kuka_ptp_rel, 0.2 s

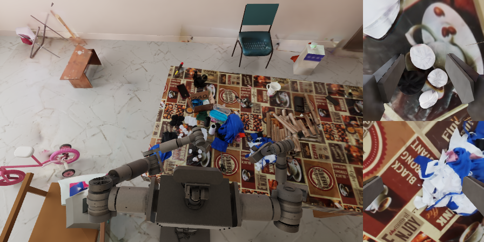R joints 126 -58 -90 -119 42 133 -20, 373 -418 130, 28 0 -96, 62 -76 18, 80. L joints -126 -114 157 -70 -26 95 -37, 427 -67 40, 2 -16 -99, -59 -80 12, 41. Camera -121 45 1331, 52 3 -86, 6 -100 0

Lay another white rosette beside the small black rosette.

L: PTP_REL {A1 -0.10, A2 0.04, A3 0.02, A4 0.02, A5 -0.09, A6 -0.08, A7 0.02}
L: GRIP(41.2)
